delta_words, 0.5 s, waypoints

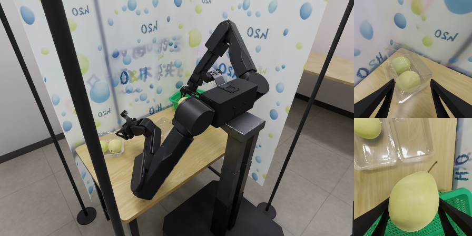R 61 705 1221, -38 92 -11, -67 -19 72, 77. L -300 698 904, -85 42 33, 34 -6 94, 63. Camera 864, 0 56 83, 100 0 0

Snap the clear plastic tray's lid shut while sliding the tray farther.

R left 13 down 5 near 83 tipnear 6 cw 9 tipright 2 close 8 L left 63 up 17 away 26 tipnear 5 tipright 8 close 25
